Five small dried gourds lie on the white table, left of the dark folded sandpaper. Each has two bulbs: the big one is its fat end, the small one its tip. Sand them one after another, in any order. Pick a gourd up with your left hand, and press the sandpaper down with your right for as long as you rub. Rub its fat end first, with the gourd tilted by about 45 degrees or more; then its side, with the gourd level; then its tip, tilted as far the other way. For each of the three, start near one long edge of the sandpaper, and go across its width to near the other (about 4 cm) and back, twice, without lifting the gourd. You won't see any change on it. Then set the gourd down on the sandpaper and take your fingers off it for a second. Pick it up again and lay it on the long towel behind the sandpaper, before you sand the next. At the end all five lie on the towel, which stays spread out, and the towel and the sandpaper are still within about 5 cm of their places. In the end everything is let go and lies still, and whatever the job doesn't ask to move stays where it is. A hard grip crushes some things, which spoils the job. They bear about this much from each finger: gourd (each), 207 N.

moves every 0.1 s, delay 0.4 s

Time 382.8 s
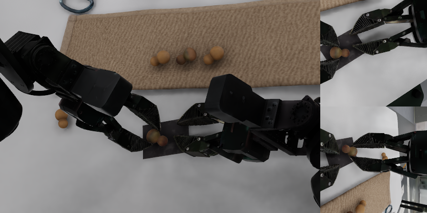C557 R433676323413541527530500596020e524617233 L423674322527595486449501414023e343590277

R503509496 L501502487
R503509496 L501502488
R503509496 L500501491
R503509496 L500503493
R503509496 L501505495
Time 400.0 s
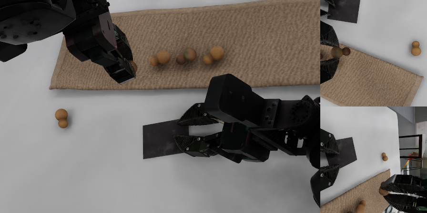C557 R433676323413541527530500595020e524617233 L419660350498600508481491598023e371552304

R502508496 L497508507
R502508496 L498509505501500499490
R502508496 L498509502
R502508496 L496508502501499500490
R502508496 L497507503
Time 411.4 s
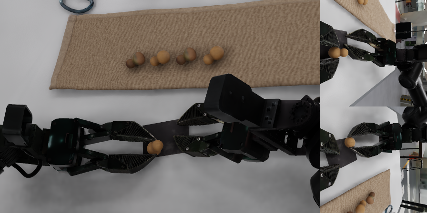C557 R433676323413541527530500595020e524617233 L425673317595531494494501400022e341595271

R502508496 L500502499
R502508496 L501502499
R502508496 L501502499
R502508496 L500502499
R502508496 L500502499
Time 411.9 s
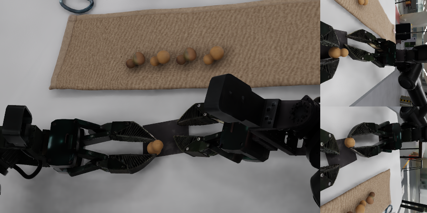C557 R433676323413541527530500595020e524617233 L425673317595530495495500400022e341603259

R502508496 L501502499
R502508496 L501502499
R502508496 L499501505500498500490
R502508496 L497500511501496500490
R502508496 L496500514501495500490
R502508496 L495500513501495500490
R502508496 L496500513501495500490
R502508496 L496500513500495500490
R502508496 L496500513500495500490
R502508496 L496500513501496500490
R502508496 L498500512501496499490
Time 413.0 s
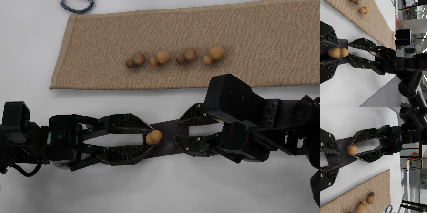C557 R433676323413541527530500595020e524617233 L424673322595530502501502400022e341603259

R502508496 L498500514501495500490
R502508496 L497501501500499501490
R502508496 L499504496499502501490
R502508496 L502503487499505501490
R502508496 L505503484499506501490
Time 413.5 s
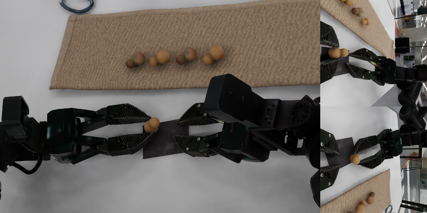C557 R433676323413541527530500595020e524617233 L423673326595529508508502400022e342604259

R502508496 L504503480499507501490
R502508496 L504503479499507501490
R502508496 L503502479499507501490
R502508496 L502501479498507500490
R502508496 L499501493499502500490
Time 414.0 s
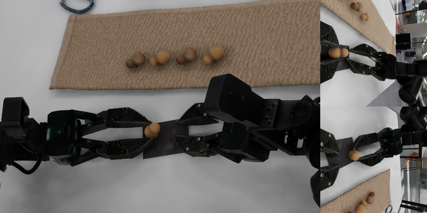C557 R433676323413541527530500595020e524617233 L423673324595530503503502400022e342603259

R502508496 L497501508500497500490
R502508496 L496501513501495500490
R502508496 L495501515501494500490
R502508496 L494501514501495500490
R502508496 L495500513500495500490
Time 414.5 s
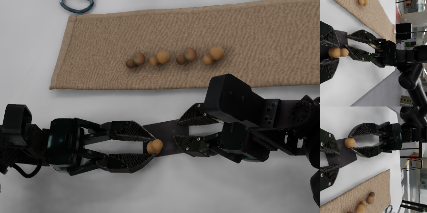C557 R433676323413541527530500595020e524617233 L424673317595530495495500400022e341603259

R502508496 L495500515500494500490
R502508496 L496500514501495500490
R502508496 L498501513501495500490
R502508496 L500501513501495500490
R502508496 L500502500500500500490
